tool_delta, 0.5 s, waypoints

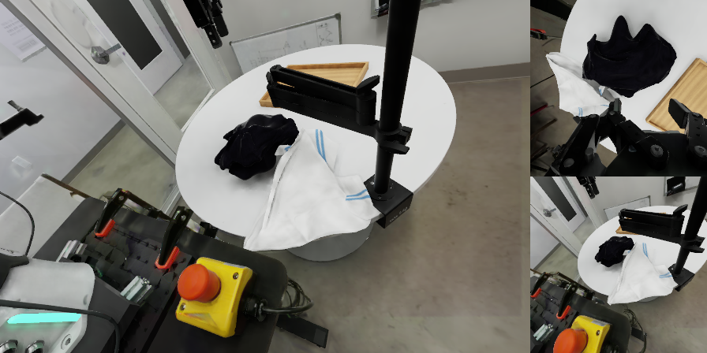R -144 140 506, 1 100 -8, 3 8 100, 67. Camera 451, -25 74 62, 95 32 0

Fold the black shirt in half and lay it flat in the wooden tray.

R490582567495503539486
